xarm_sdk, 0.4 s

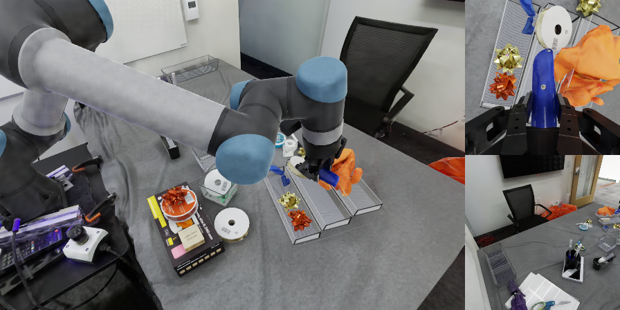R 667 -502 175, 28 1 -96, 96 -8 28, 30. Camera 270 -725 624, 39 62 -68, 82 -58 -6
arm.set_servo_cartesian([666.6, -502.4, 175.3, 163.6, -2.0, 85.6])
arm.set_gripper_position(300)

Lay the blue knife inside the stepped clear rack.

arm.set_servo_cartesian([670.6, -513.0, 171.9, 162.7, -1.5, 88.7])
arm.set_gripper_position(0)
